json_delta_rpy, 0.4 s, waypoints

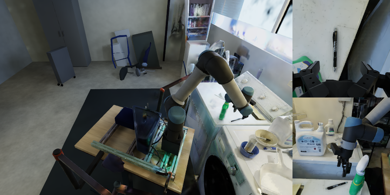R 452 438 104, 9 19 -98, 71 -70 -7, 82. Camera 138 -794 1009, -34 73 -59, 91 42 0

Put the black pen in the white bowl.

{"arm": {"position": {"x": 0.4, "y": 32.5, "z": -77.7}, "rotation": {"roll": -8.1, "pitch": 8.0, "yaw": -0.3}, "grip": 0.35}}
